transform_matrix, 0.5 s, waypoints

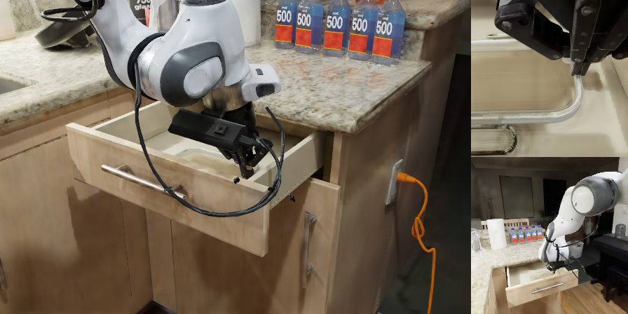R 686 55 -102, 31 -4 -95, -10 -100 1, 3. Camera -39 -345 328, 78 46 -43, 51 -86 0
matrix: 0.946 -0.098 0.310 0.686 -0.089 -0.995 -0.043 0.055 0.313 0.013 -0.950 -0.102; gripper: 0.003

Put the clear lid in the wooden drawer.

matrix: 0.947 -0.089 0.310 0.683 -0.085 -0.996 -0.026 0.059 0.311 -0.001 -0.950 -0.107; gripper: 0.000
